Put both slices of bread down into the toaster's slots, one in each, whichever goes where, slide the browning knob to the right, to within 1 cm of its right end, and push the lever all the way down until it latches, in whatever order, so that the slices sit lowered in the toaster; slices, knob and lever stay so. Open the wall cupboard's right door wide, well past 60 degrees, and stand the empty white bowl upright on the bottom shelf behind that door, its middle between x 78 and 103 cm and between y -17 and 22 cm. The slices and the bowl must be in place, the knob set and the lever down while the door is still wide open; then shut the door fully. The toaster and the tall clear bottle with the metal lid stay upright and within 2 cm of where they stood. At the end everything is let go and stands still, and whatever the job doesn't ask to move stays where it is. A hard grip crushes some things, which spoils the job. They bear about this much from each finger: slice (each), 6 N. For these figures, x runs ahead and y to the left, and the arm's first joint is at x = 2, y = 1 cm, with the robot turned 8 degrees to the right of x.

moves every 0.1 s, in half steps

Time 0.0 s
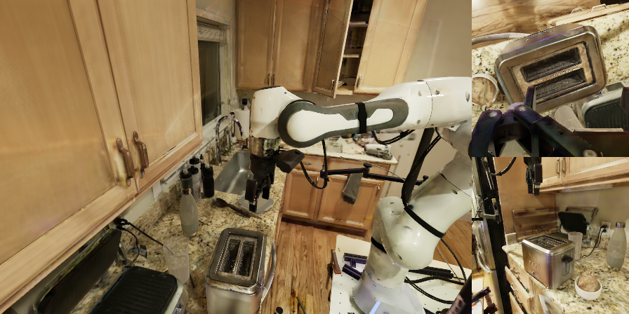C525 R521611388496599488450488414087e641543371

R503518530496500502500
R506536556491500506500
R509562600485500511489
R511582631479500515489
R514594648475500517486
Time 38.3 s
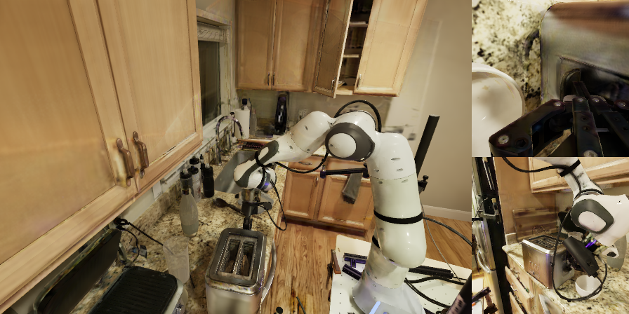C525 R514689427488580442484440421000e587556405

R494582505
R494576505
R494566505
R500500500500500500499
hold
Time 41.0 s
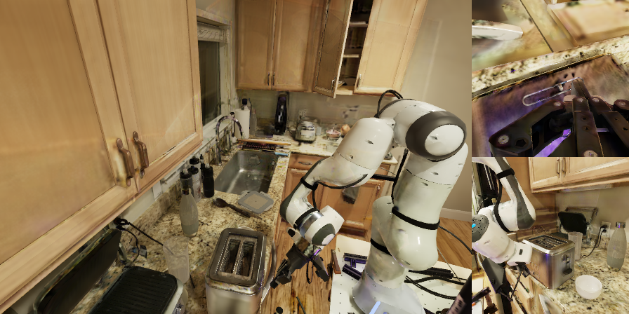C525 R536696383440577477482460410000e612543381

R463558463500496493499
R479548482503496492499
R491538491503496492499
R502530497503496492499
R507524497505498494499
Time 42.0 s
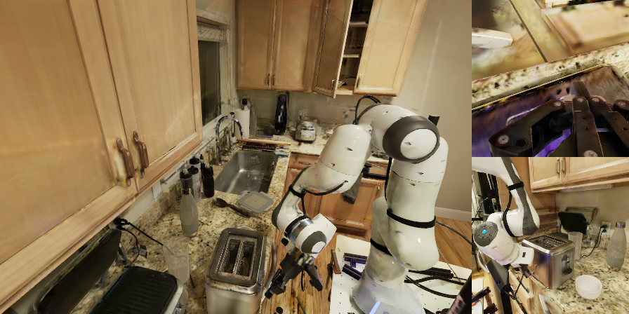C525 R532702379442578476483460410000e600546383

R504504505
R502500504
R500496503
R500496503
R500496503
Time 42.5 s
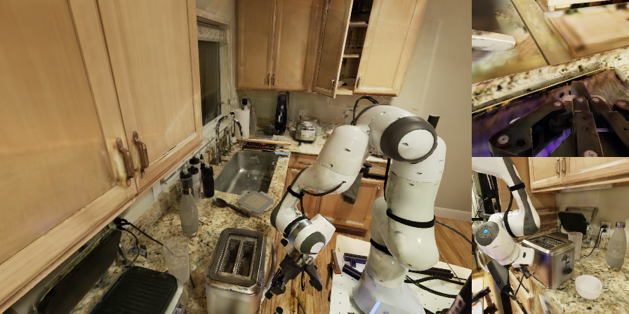C525 R532703380444579477482461410000e599546383

R500496503
R500496503
R502496501
hold
R500496500
R501496498
R501496498
R501496498
R501496498
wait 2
R499498502
R495498504
R491500509
R488500513
R491500526
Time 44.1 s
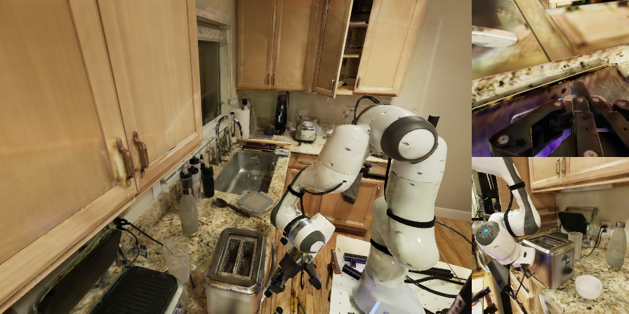C525 R531703381443579477483461409000e600546383

R494502535
R498502543
R500502547
R499502549
R501500550
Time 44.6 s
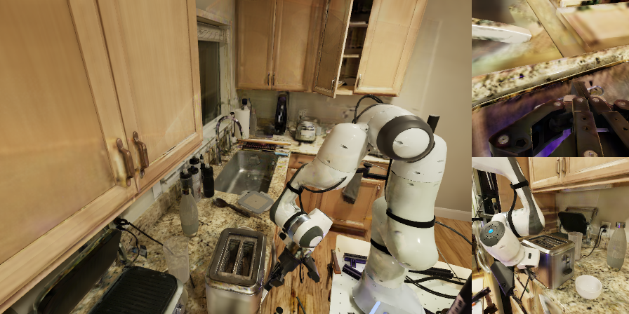C525 R532703388444580477484463409000e600546385

R499500542
R497500535496504502499
R495500521495504504499
R493500513495502504499
R493500507495502504499
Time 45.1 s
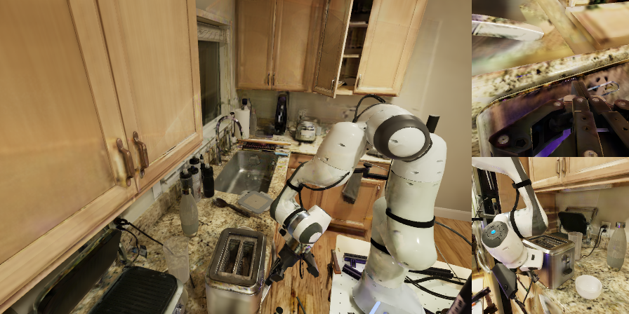C525 R533703392445580478483463409000e600546386

R493500507495502504499
R493500507495502504499
R493500507495502504499
R493500507496502502499
R492500504
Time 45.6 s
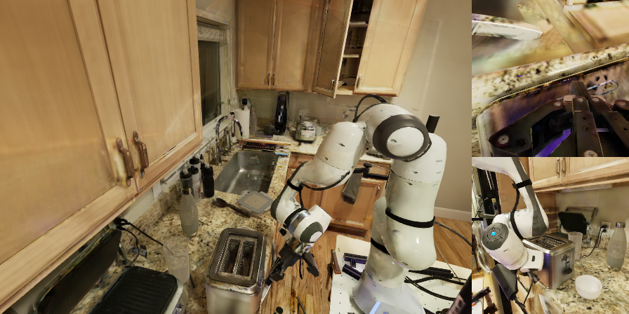C525 R533703392444579477484462409000e600546386

R492500504
R494500505
R494500505
R503492500
R515486493
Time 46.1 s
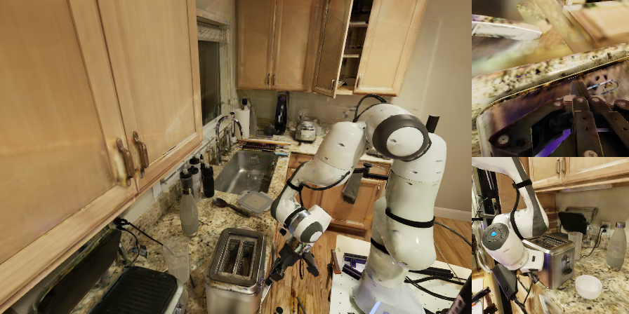C525 R533703392444579476483461410000e601546387

R527460487483494490499
R538436478465486480499
R542412469450478471499e616472483
R544396460439474465499e615476487
R535366434449470468499e643476466
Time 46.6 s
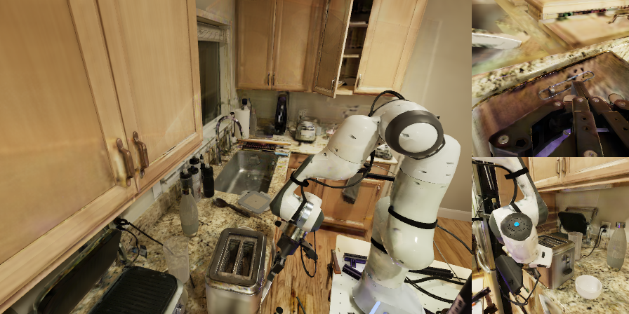C525 R535695391453578459486448416000e609544386

R527342411461466472499e664482448
R513322391474464478499e671490434
R494314382483466485499
R470316394491468491499
R457324407495468494499
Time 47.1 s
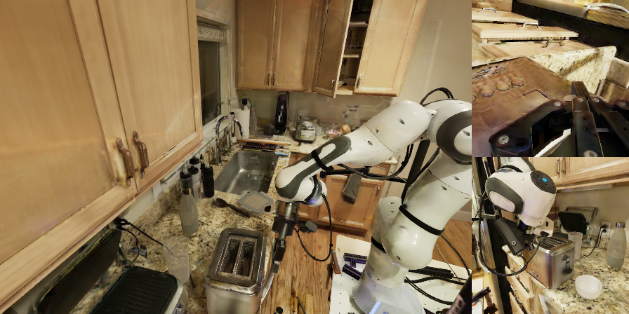C525 R534663375476572435496432426000e634542377

R429334438511480498514
R407342465524492500508
R388352491535500503512
R379356503536502504500
R372360516536502504514
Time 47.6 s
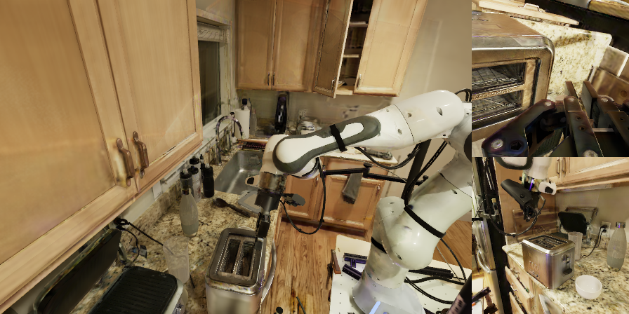C525 R518634374476582448499446416015e641543372

R365366526538504505508
R360368527536504504514
R355370523538504503507
R356366511535506506511
R357358503534508507506
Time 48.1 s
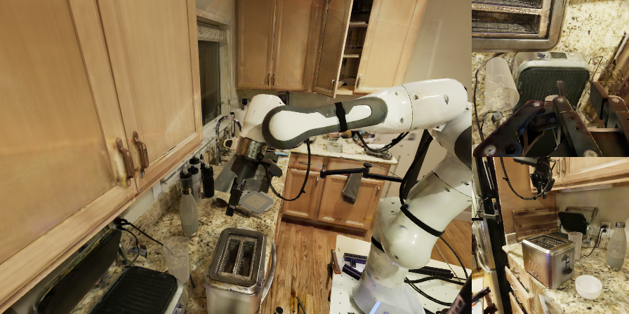C525 R497608383469591474495471404034e634542372

R363350487531514515500
R372340476530520524500
R379334462529522531500
R384328453529524538500
R387326445529524541500
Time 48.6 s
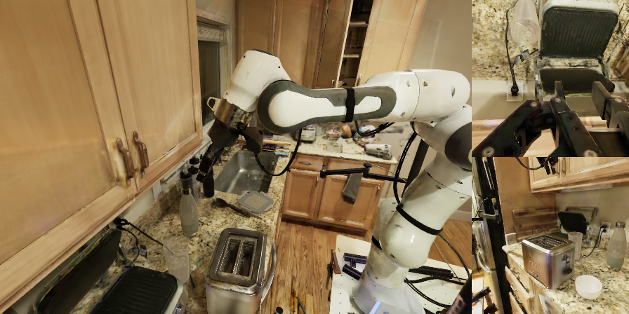C525 R480582384455589499483490402036e627542371

R388324443529524541500
R379350449522518538500
R367376455514510535500
R374418463504502528500
R386450467499496522500
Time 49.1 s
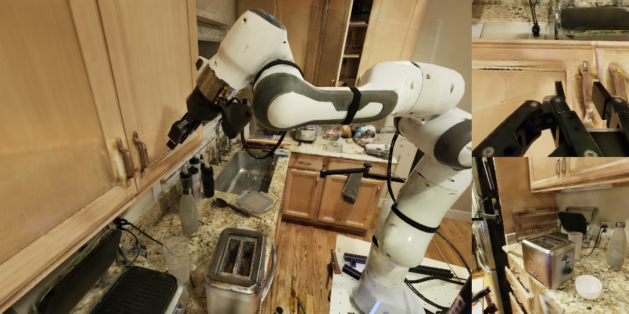C525 R462555382438575524468504405036e618542372

R414472465495492514500
R442482458494490508500
R461484452494488505500
R473484448495490506500
R479488448496490505500
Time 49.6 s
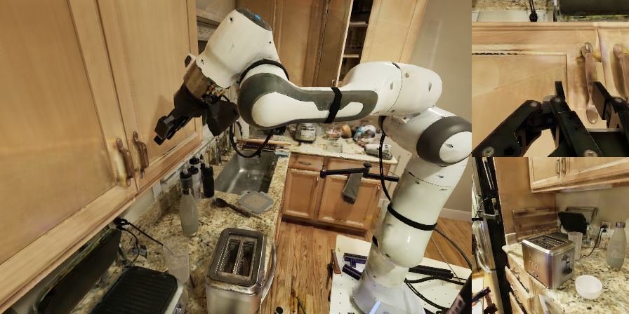C525 R456553383436573523468502405036e611543376

R480490449496490505500
R483494455496492505500
R486496472498494503500
R491500486
R494502495
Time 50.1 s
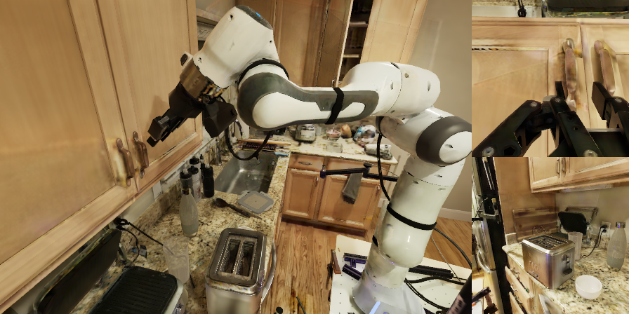C525 R454552378434572520471500404036e610543376

hold
hold
hold
R504498501
R503498502
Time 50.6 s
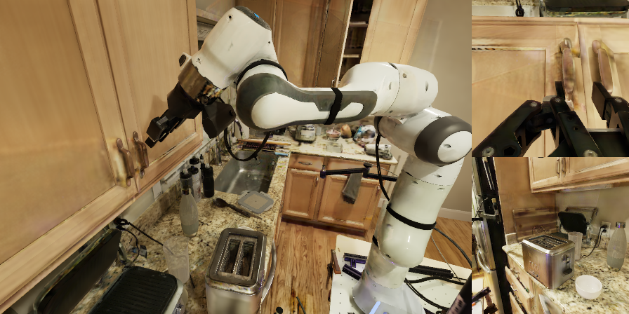C525 R453552377433572519472500404036e610543376

R505498504
R505500504
R503500502
R504500501
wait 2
R504500501
R504500501
R504500501
R504500501
R495512504
R484526505
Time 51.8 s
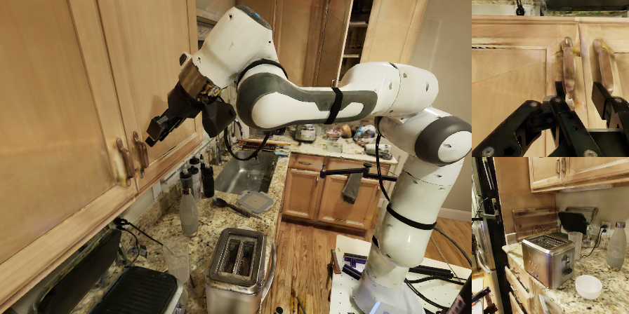C525 R453552377433572520472500404036e610543376

R469544509
R453560510
R445562507
R444560506
R452546502
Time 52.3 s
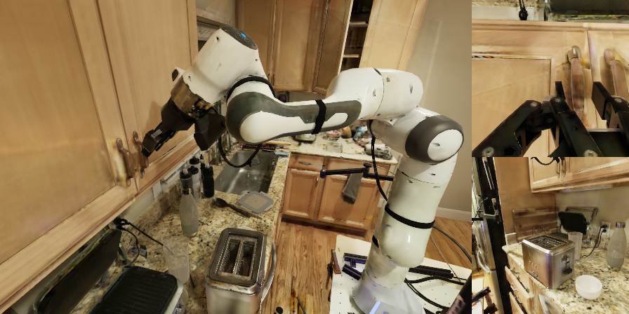C525 R448561380434572521471502404036e606544378

R461532499
R474518496
R480508493
R486502492496500502494
R487500493496500502494
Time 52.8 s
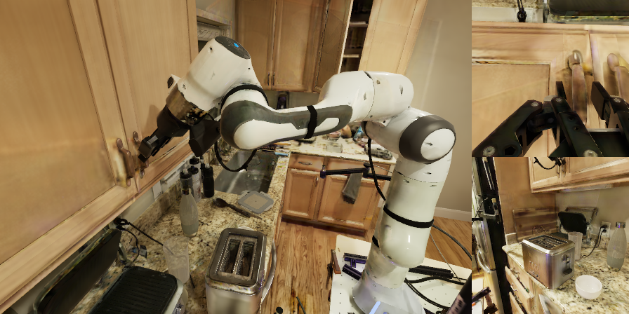C525 R445564381434572521472502404032e603545380

R487500493
R486500495
R486500495
R488500496
R491500496
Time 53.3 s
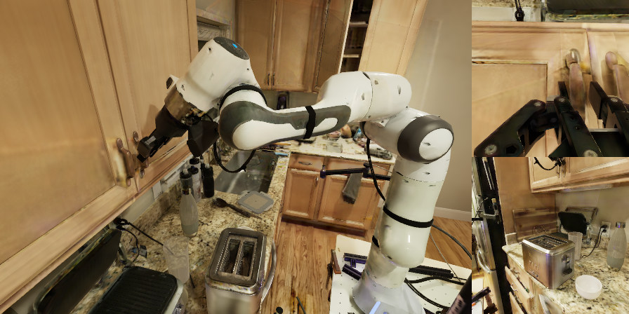C525 R444564380434572520471500404029e603545380

R494500498
hold
hold
R502498501500500500470
R504498501500500500470
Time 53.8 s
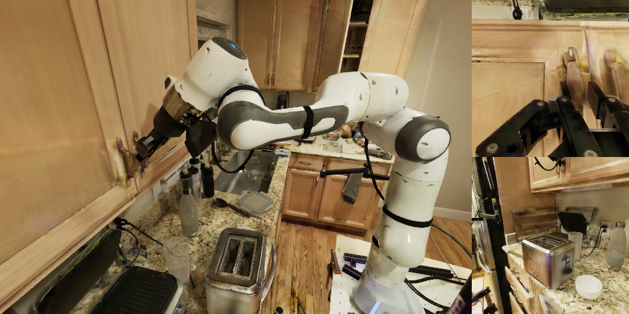C525 R443564380434572520471500404021e602545380

R503500502500500500474
R504500495500498500483
R502500494500498500484
R502500494500498500484
R502500494
R502500494
R502500494
R502500494
R502500494
R502500494
R502500494
R502500494
R502500494
R502500494
R502500494
R502500494
R512500494500494500490
R523500492500490500490
R551500488498478499490
R578500485500470497490
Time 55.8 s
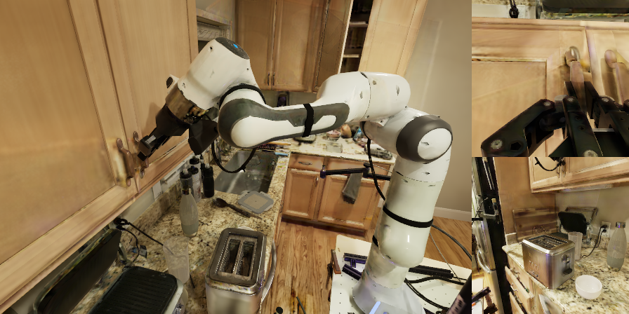C525 R443564381433572516475499403016e603545380

R611502484501462496490
R638502484505460494490
R658502486506458495490
R669502492506456495490
R675500501506456495490
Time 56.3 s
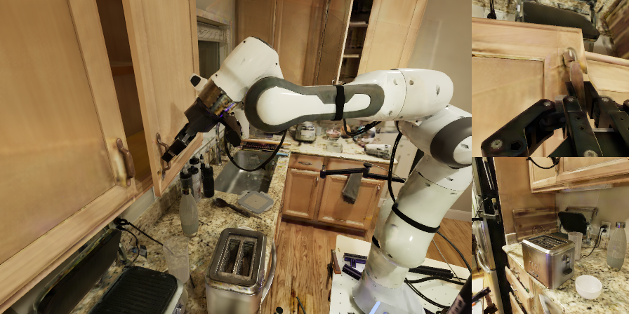C525 R462564378432574496505499400015e621542373

R675500508504454495490
R675500518504452495490
R673500527502452497490
R675500538501452498490
R677500549501454498490
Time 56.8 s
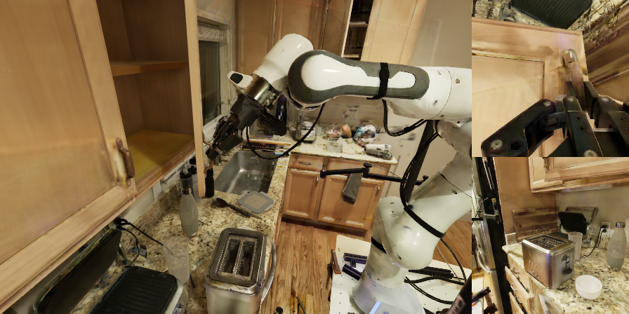C525 R486564380438576480531500405015e641543370

R676500561500458500490
R672500570500462500490
R666500581497468500490
R660500589496472502490
R652498598496476502490
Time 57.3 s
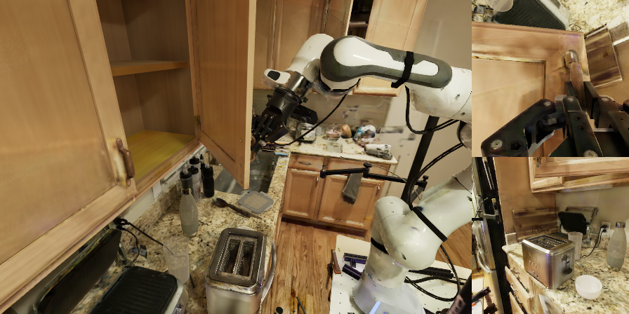C525 R515564391446577466553500415015e658548372

R646498606495480504490
R637498614495484504490e558526530
R631498622496486505490e547522534
R621498630496488505490
R615498635498488503490
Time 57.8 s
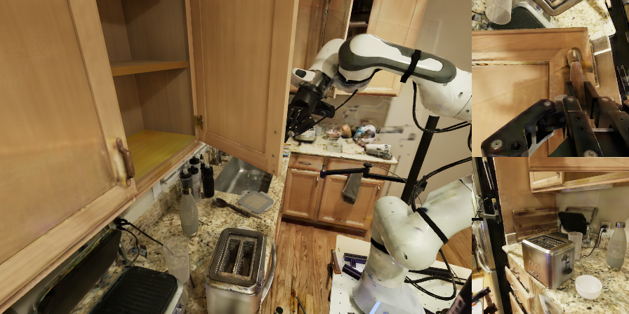C525 R540564412447573457564501423015e667552376

R603498641496488502490
R594500643494486501490
R581500640494486501490
R571500638496486499490
R559500634497486498490
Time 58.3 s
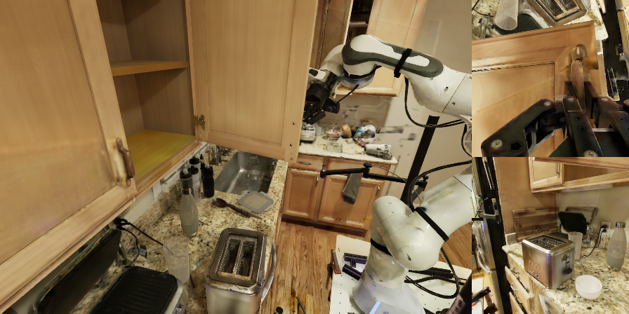C525 R555563435446569451569502427015e667552384

R552500632497486498490
R543500628497488498490
R537500623497488498490
R530500616497490498490
R523500608497490498490
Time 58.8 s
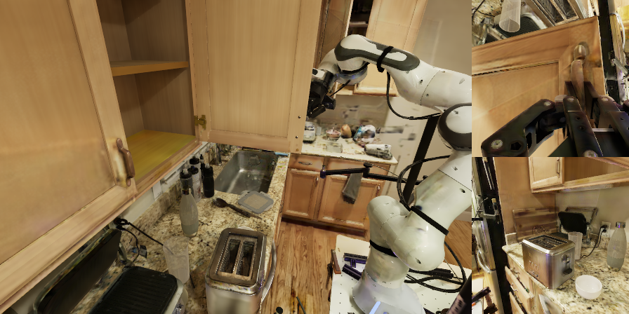C525 R561563453448566446573502432015e659550396

R518500602498490496490
R514500597498492496490
R510500591498492496490e422504580
R508500585501494496490e443516585
R503500567
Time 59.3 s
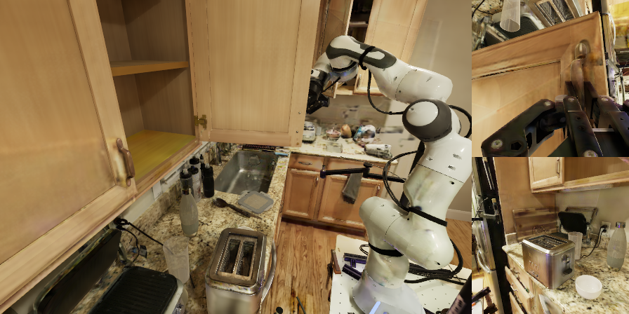C525 R564563470451563440578500437015e647550410

R502500551502498497490
R503500534
R501500523
R499500514
R500500510
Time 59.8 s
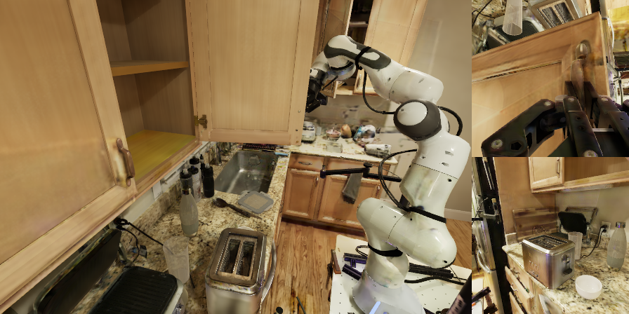C525 R564563474452564440579501438015e645552415

R500500510
R501500508
R501500508
R500500507
R501500508498500499514
R503498510498500499510
R510486520498500499517
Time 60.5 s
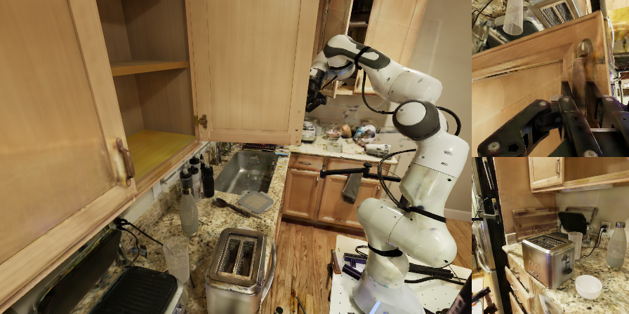C525 R564563475452564440579501438022e644552416

R524476532497502498509
R562472527503510490506
R596472518507516483500
R611478494514522478500
R605500478517526473500
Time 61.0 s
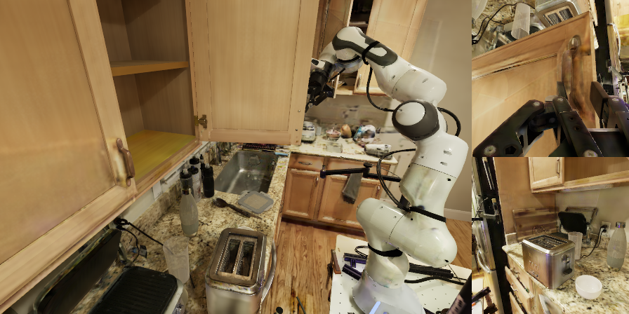C525 R571555478449568447575504434032e645552415

R577516472513522472500e501458400
R568542468512522469500e510464391
R560558465513522468500
R553574434509528477500
R542564442505524486500
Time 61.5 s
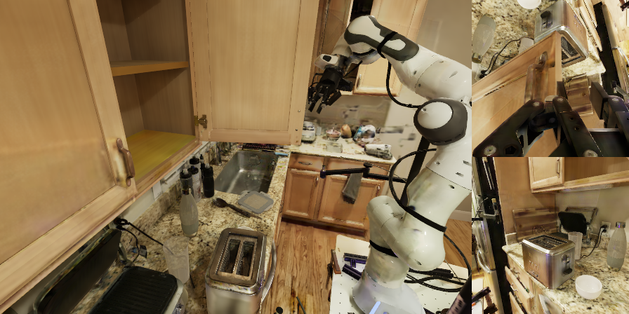C525 R581557471455581462565502424032e650547396

R535572404499526494500
R513584373493526503500
R495600340491528509500
R479612322489528512500
R472622314489528515500
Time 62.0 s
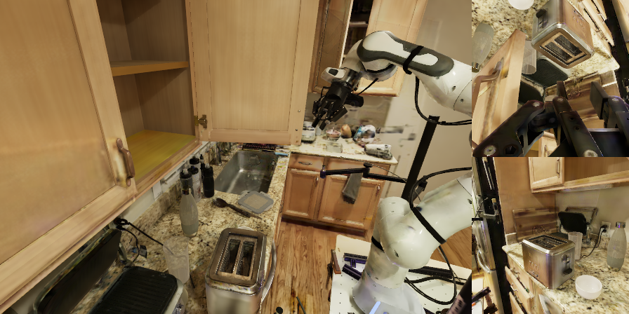C525 R579569451449580468554501416032e666552374

R456636325489534512500
R443646337487540508500
R426662367485552497500
R416672395485562487500e514574369
R407680427484568478506e485544395
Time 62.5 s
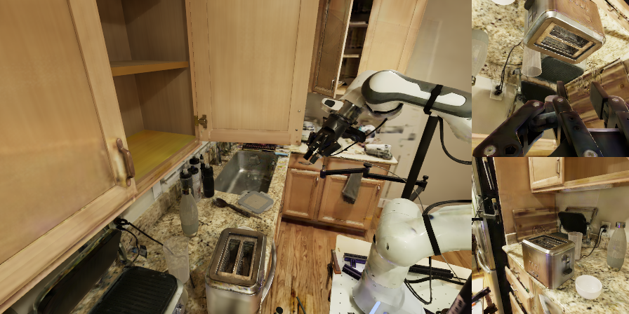C525 R565592426442578477531495405033e676565351

R404682452484572474506
R403682484484568474506
R404680510487566473500
R408676542494552481500
R409674567499538487500
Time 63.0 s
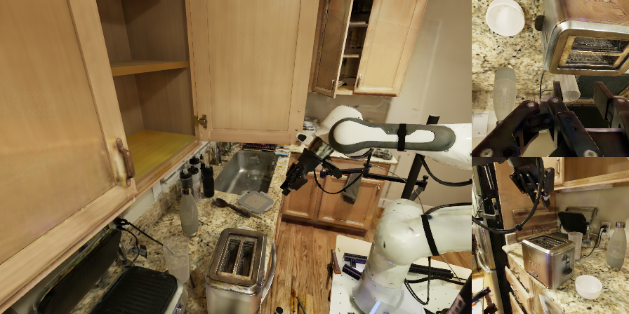C525 R544620422445584495495490401040e667562346

R411670591504528491500
R410668603505522494500
R408668609506516492500
R406670612506514492500
R412672614506512492500
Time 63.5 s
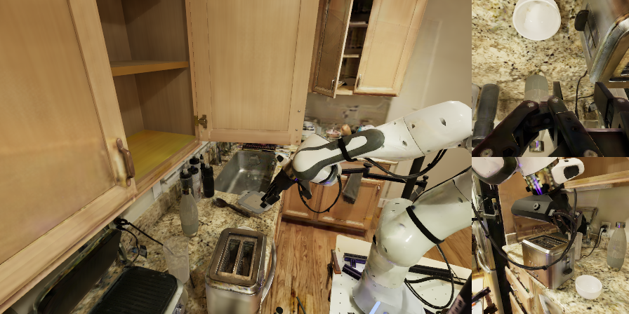C525 R530643437445583507482496402040e648546363

R419672619507512493500
R438670616506508495500
R455666610506504495500
R470658606505502496500
R476650604506502499500
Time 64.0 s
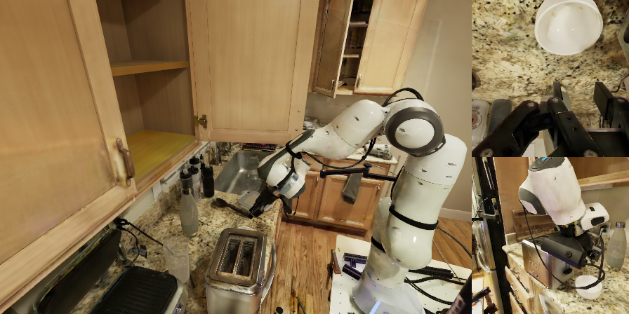C525 R519669452445582511477498403040e614543388

R483626589
R486602571
R491566550
R496536536
R500516524
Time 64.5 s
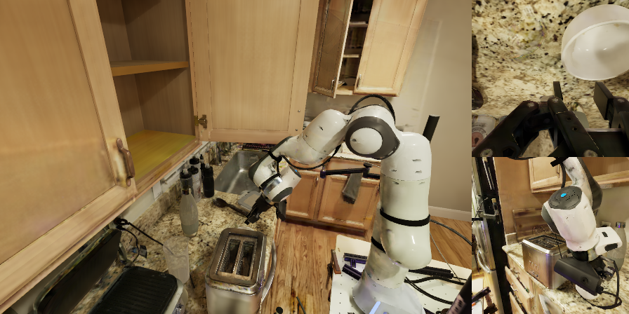C525 R516686461446583513477500403040e595550397

R503508520
R508506516
R509508514
R511508513
R507508510
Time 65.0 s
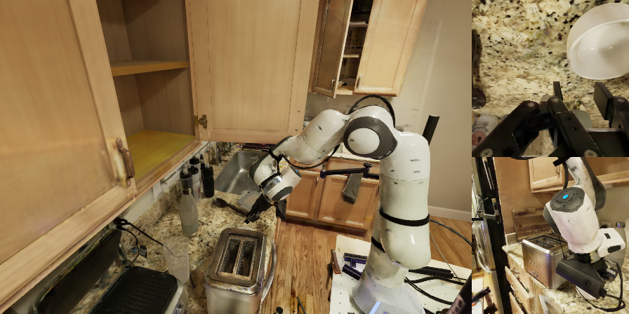C525 R516686463445582513477500403040e595550397

R504506505
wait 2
R497498498
R498498496
R498498496
R498500496
R500500497
R500500497
R500500497
R500500497
hold
